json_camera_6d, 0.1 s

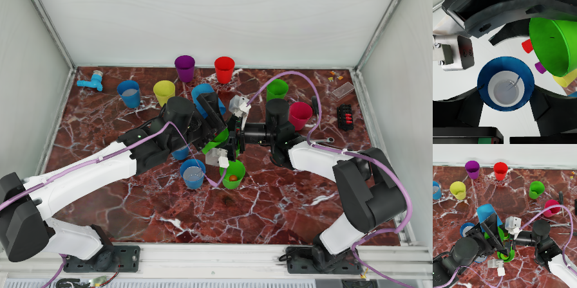R -5 -9 877, -98 -4 19, -15 76 -63, 67. L -22 -99 809, 60 -36 72, -54 48 69, 71. Camera 923, 1 -52 -86
{"right": {"position": [-0.005, -0.009, 0.877], "rotation": [0.123, 0.647, 0.752, -0.153, 0.761, -0.630], "gripper": 0.067}, "left": {"position": [-0.022, -0.099, 0.809], "rotation": [0.592, 0.801, -0.093, -0.544, 0.481, 0.688], "gripper": 0.071}}

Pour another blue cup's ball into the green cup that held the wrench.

{"right": {"position": [-0.005, -0.009, 0.877], "rotation": [0.123, 0.647, 0.752, -0.152, 0.762, -0.630], "gripper": 0.063}, "left": {"position": [-0.023, -0.091, 0.821], "rotation": [0.623, 0.700, -0.349, -0.433, 0.680, 0.591], "gripper": 0.068}}
